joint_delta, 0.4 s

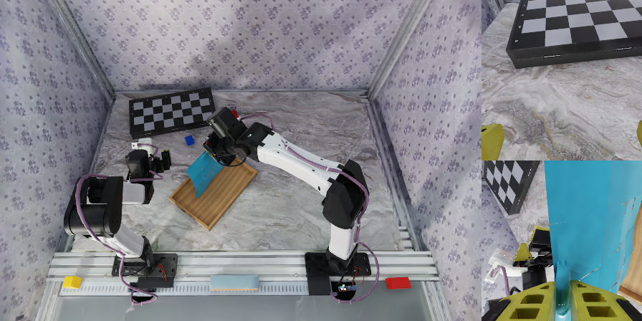R joints 52 106 97 -41 -3 89, 304 94 208, 36 53 -76, -46 -61 -65, 8. L joints 0 90 22 41 -8 -2, 380 333 66, 87 16 -46, 16 -99 -4, 93. Camera -173 -7 955, 51 1 -86, 0 -100 -1

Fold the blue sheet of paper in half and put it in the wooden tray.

R522550607482537529492
